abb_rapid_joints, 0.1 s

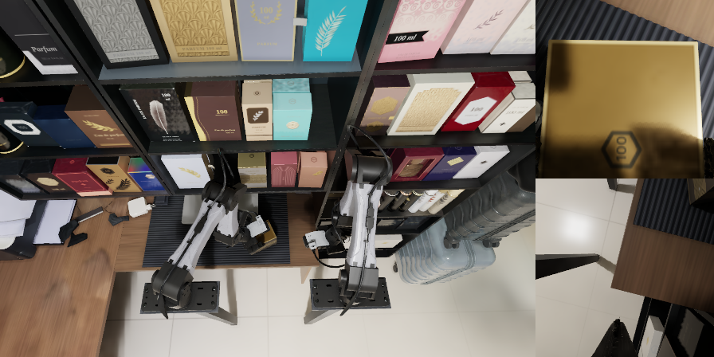R joints -7 150 40 12 -19 -112, 194 -203 223, -10 33 -94, 97 24 -2, 0. L joints -23 186 72 49 22 39, 286 36 93, 21 -51 -83, -92 -40 1, 93. Camera -111 -24 1339, 47 1 -88, -2 -100 -2
T_ROB_R: MoveAbsJ [-6.9,149.9,40.2,11.9,-19.3,-112.1], vmax, fine, tool0;
T_ROB_R: g_MoveTo 0.0;
T_ROB_L: MoveAbsJ [-23.1,185.6,72.2,48.7,21.9,38.6], vmax, fine, tool0;
T_ROB_L: g_MoveTo 92.8;

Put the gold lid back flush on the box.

T_ROB_R: g_MoveTo 0.2;
T_ROB_L: MoveAbsJ [-23.4,180.8,68.9,49.0,21.9,38.5], vmax, fine, tool0;
T_ROB_L: g_MoveTo 94.0;
